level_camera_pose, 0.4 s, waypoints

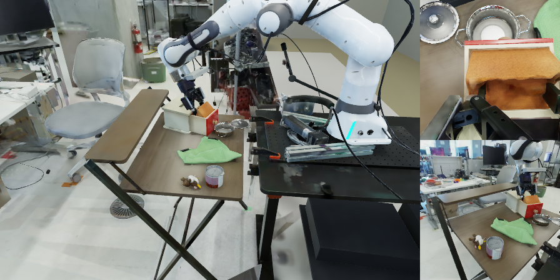R -45 577 1175, 46 85 -24, -46 0 -89, 71. Camera 675, 0 53 85, 100 0 0
R489644544546585476454500411071

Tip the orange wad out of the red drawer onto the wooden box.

R489643544546585476454500411071
